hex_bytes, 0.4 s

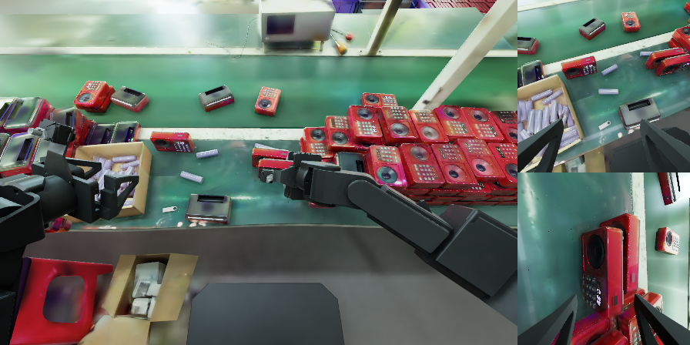R 77 507 298, -29 74 61, 9 -61 78, 57. L -258 355 202, 25 64 73, 94 1 -33, 77. Base. Camera 597, 0 86 50, 100 0 0

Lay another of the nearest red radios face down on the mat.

7888477F07F87F581D6BD80080080080080080037B800800800
